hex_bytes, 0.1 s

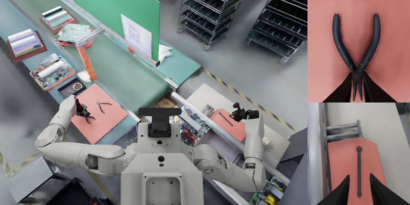R 656 1268 633, -34 82 46, 81 0 59, 34. L -563 1359 660, 15 98 -12, -59 -1 -81, 19. Camera 1458, 1 86 50, 100 -2 0

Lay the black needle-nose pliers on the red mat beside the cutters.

8008008008008008009C17EB7F57EF8247E07FCFFF
